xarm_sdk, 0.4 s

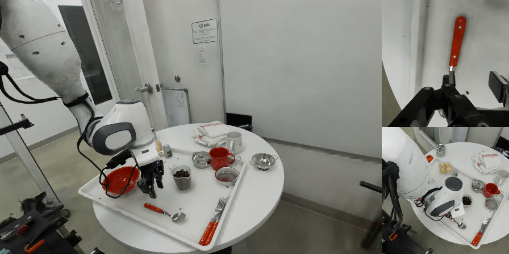R 460 -75 92, -1 -5 -100, 97 23 -2, 44. Camera 136 -516 578, 72 54 -43, 54 -83 -14
arm.set_servo_cartesian([459.6, -74.7, 92.2, -178.8, 2.5, 103.1])
arm.set_gripper_position(443)

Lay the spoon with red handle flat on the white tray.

arm.set_servo_cartesian([438.9, -65.6, 85.8, -179.9, 0.1, 96.1])
arm.set_gripper_position(439)
